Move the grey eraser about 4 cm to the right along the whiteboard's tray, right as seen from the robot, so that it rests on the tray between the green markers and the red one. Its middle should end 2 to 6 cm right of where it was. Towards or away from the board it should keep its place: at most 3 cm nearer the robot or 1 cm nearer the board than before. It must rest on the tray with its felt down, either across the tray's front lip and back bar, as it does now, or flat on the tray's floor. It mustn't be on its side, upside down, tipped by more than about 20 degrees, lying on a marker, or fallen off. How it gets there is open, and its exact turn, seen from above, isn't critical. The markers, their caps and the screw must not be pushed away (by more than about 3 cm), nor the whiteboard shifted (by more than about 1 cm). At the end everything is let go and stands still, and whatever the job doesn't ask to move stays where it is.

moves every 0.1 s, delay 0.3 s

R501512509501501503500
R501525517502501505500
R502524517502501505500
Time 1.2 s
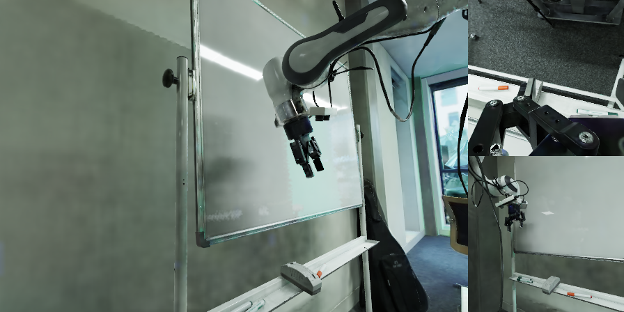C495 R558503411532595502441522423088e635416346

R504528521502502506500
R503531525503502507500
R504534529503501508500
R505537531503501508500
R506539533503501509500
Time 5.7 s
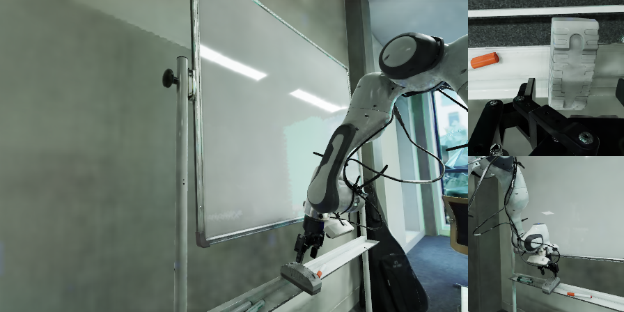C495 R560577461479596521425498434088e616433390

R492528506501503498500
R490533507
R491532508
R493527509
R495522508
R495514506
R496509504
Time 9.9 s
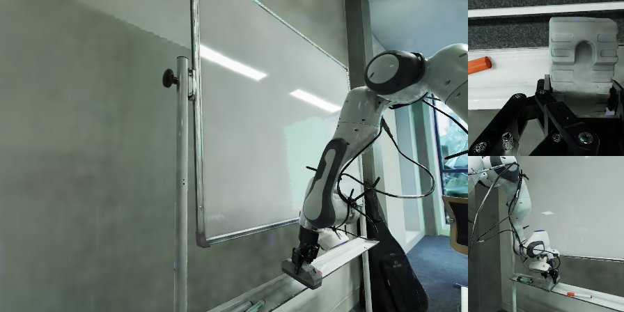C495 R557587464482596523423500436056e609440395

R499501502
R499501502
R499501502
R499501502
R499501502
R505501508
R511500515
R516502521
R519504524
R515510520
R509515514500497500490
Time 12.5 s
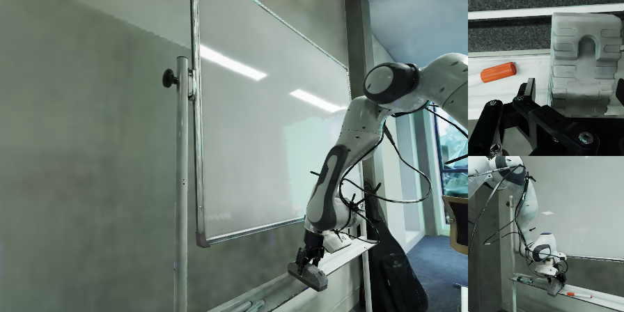C495 R564591472481596522423499436088e613444401

hold
hold
hold
hold
R502488497
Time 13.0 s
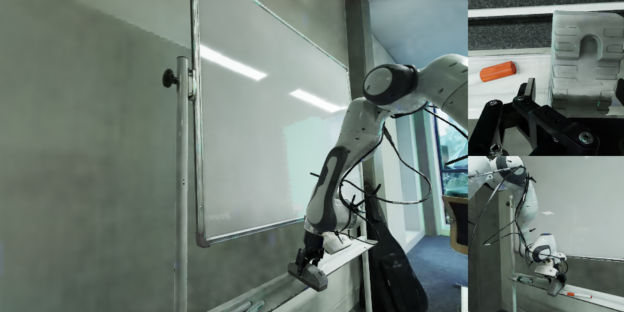C495 R564592472481596522423500436088e613444402

R504477495
R507462491
R511450485
R515443479
R519439474497501499500
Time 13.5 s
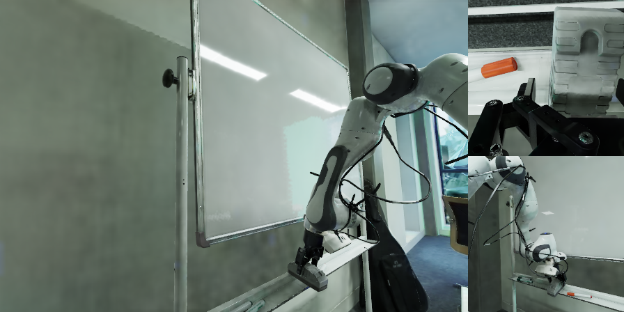C495 R563590473481595524423501436088e613443400

R517454476496501499500
R515471478496501499500
R512487481496501499500
R510497484496501499500
R508500486495501500500
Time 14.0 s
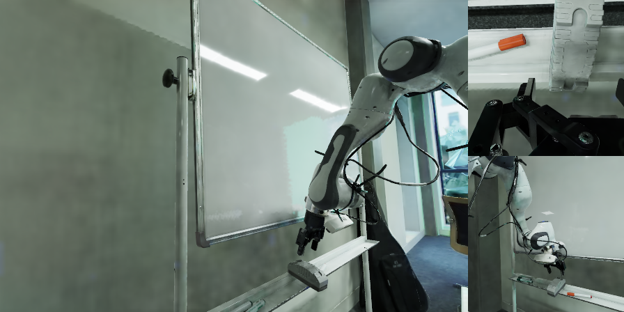C495 R565573472481595526424502435088e618433391

R507499488496501500500
R506497491497501500500
R504496495
R502496496
R500498498
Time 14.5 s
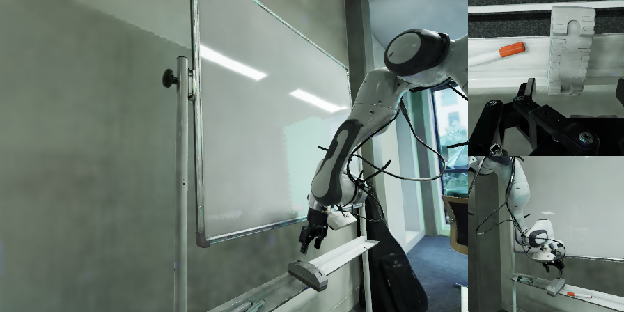C495 R567572468481595523423501436088e620430388

hold
hold
R500501502
R500501502
R500501502
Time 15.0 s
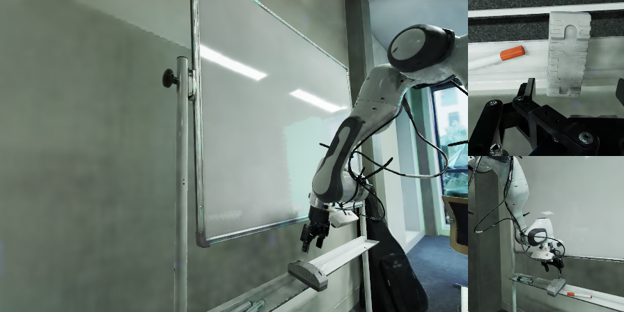C495 R568570467481596522423500436088e621429386

R499501502
R499501501
R499501501
R499501501
R499501501
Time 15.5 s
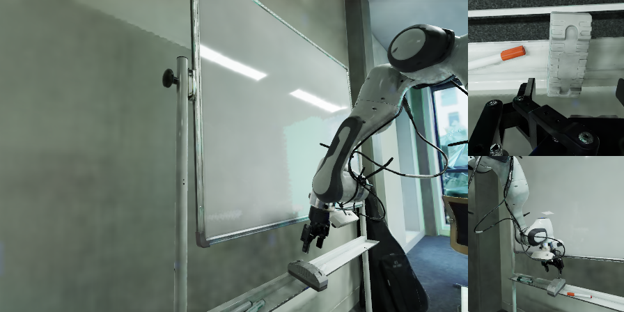C495 R568570467481596522423500436088e621429386

R499501501
R499501501
R499501501
R499501501
R499501501
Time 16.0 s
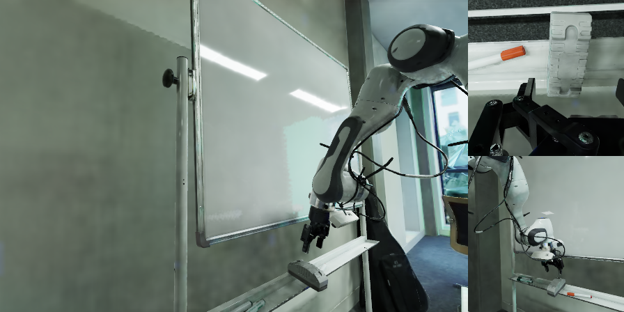C495 R568570467481596522423500436088e621429386

R499501501
R499501501
R499501501
R499501501
R499501502
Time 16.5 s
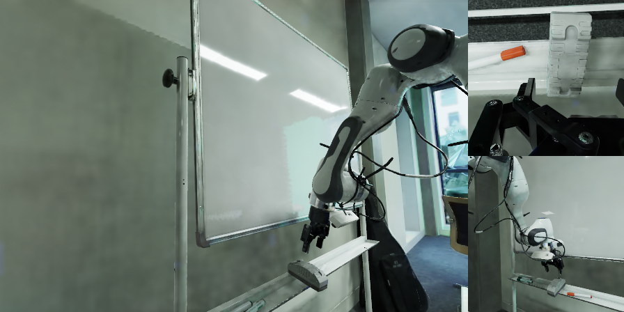C495 R568570467481596522423500436088e621429386

done
